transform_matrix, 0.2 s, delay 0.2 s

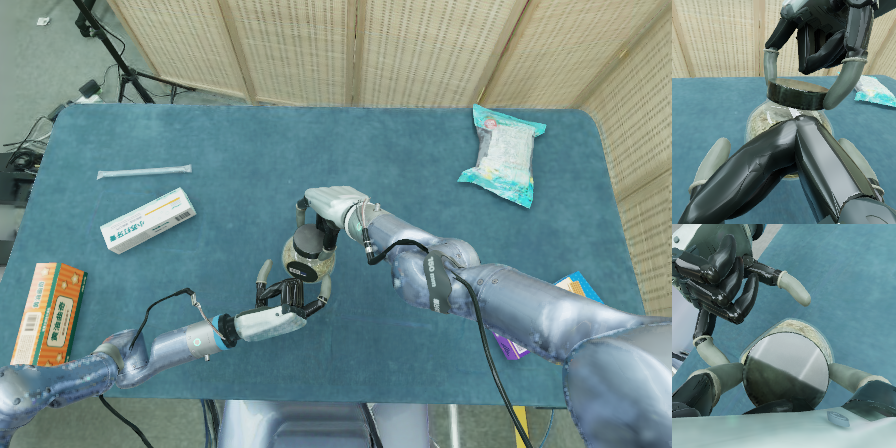R 442 11 202, -47 40 -79, 82 53 -22, 63, tips -8 89 121, -24 145 136, -25 77 86, -40 78 73, -56 70 69. L 394 36 173, 89 -29 -34, -26 -96 12, 96, tips 11 69 133, 25 153 141, 32 71 98, 44 75 81, 57 70 67. Camera 233 -34 850, 35 0 -94, 2 -100 0
right matrix: -0.333 0.817 -0.471 0.442 0.746 0.534 0.398 0.011 0.576 -0.219 -0.787 0.202; gripper: 0.063; thumb: -0.008 0.089 0.121; index: -0.024 0.145 0.136; middle: -0.025 0.077 0.086; ring: -0.040 0.078 0.073; little: -0.056 0.070 0.069
left matrix: 0.361 -0.262 0.895 0.394 0.019 -0.957 -0.289 0.036 0.932 0.122 -0.341 0.173; gripper: 0.096; thumb: 0.011 0.069 0.133; index: 0.025 0.153 0.141; middle: 0.032 0.071 0.098; ring: 0.044 0.075 0.081; little: 0.057 0.070 0.067

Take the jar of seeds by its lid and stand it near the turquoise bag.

right matrix: -0.281 0.872 -0.401 0.454 0.792 0.447 0.417 -0.035 0.542 -0.200 -0.816 0.197; gripper: 0.017
left matrix: 0.532 -0.111 0.839 0.376 0.239 -0.931 -0.275 0.069 0.812 0.347 -0.469 0.187; gripper: 0.102
